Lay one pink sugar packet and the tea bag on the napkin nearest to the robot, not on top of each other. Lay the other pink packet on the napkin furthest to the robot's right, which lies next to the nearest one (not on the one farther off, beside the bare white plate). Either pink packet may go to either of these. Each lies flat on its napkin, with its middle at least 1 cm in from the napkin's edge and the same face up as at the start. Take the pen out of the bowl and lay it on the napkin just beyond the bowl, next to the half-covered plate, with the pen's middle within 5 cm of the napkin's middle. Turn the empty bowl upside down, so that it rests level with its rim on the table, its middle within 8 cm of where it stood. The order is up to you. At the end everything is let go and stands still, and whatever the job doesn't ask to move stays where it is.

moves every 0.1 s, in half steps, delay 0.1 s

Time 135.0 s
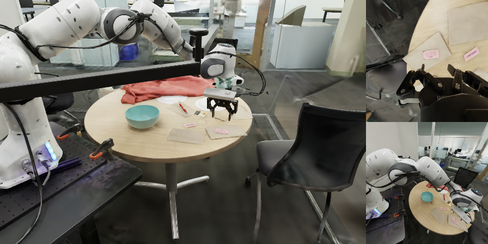C529 R544643514502600502410501544076e445528464

R466490529496554502500
R468488534496554502500
R467488539497554501500
R466490540499554502500
R466490540499554502500
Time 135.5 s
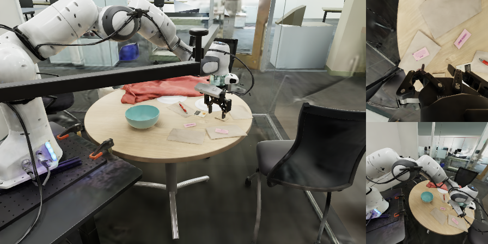C529 R539642522502600501430501571076e441528469

R468492541499554502500
R468492541497554501500
R470494542497554501500
R469496544497554501500
R469500544497554501500
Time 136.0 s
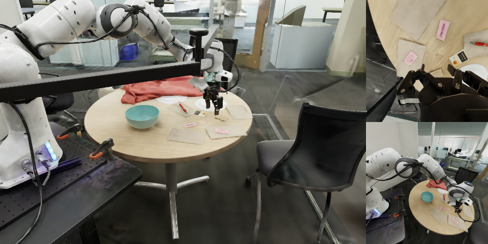C529 R534641530503600501459500591076e437527474

R470502542496554502500
R470506542496554502500
R472508542498554503500
R474508543496554502500
R479510543496554502500
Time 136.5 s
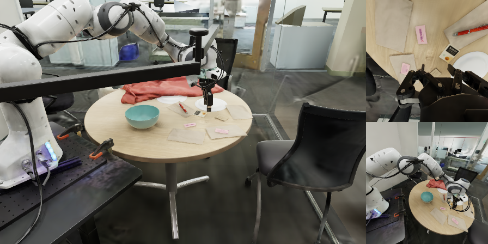C529 R529640538503600501493499600076e433528478

R480510544496554502500
R481514543497554501500
R482516541497554501500
R483518536497552501500
R484518535496552502500
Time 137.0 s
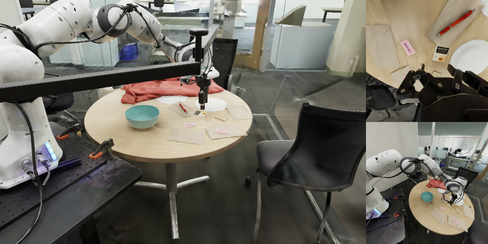C529 R525641546504600500528499596076e430531482

R484532535496536502500
R484542535496522502500
R485550533496510502500
R487548529496506502500
R491544523
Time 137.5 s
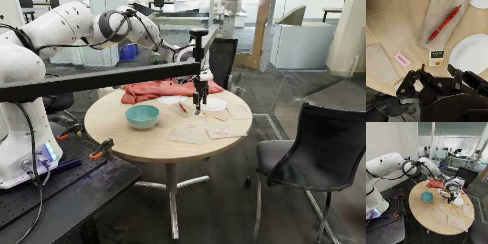C529 R522647551504600499547499588076e429537485

R495536516
R496530511
R498526508
R499524506
R499526506
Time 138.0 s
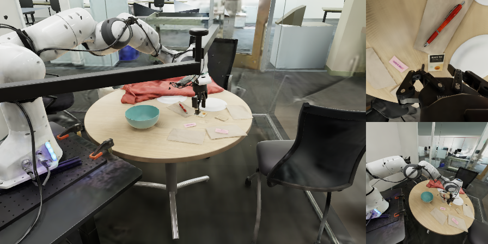C529 R522652553505600499547499588076e429542485

R498524503
R498520503
R498514503
R497508505
R497506505
